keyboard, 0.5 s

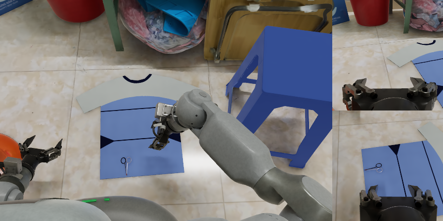R -50 991 383, -42 90 8, 9 -5 99, 69. L -417 1029 395, 10 56 82, 99 2 -13, 97. Camera 1167, 0 90 44, 100 0 0

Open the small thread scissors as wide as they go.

R> a22 f17 s3 k1 q19 l6 x10
